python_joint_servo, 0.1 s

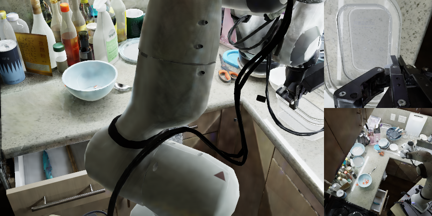R joints -17 19 -12 -123 3 151 -68, 528 -306 99, 11 -13 -99, -62 77 -17, 4. Camera -387 -75 784, 76 14 -63, 18 -98 0
arm.servo_j([-0.301, 0.338, -0.211, -2.146, 0.045, 2.635, -1.192])
arm.gripper.move(0.004)

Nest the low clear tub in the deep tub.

arm.servo_j([-0.301, 0.330, -0.208, -2.160, 0.046, 2.637, -1.192])
arm.gripper.move(0.000)
